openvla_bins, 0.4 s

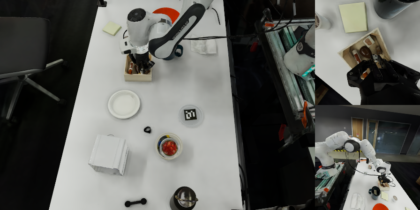R -74 -178 1176, 1 45 89, 85 48 -24, 24. Camera 1012, 0 -45 -89

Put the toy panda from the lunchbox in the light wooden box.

128 128 128 128 128 128 105
